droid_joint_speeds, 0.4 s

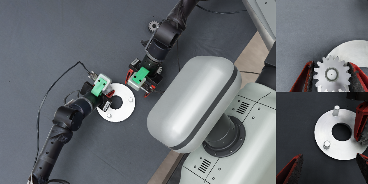R joints 13 138 -47 -32 -48 3, 295 -41 89, 1 67 -74, 100 -2 0, 68. L joints -13 149 -76 13 42 23, 386 19 30, -2 -66 -75, -100 2 0, 42. Camera 166 137 1205, 10 -14 -98, -81 -59 0

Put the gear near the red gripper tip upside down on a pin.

[0.00, 0.00, 0.00, 0.00, 0.00, 0.00, 0.27, 0.01, 0.01, -0.02, 0.00, -0.01, 0.02, 1.00]
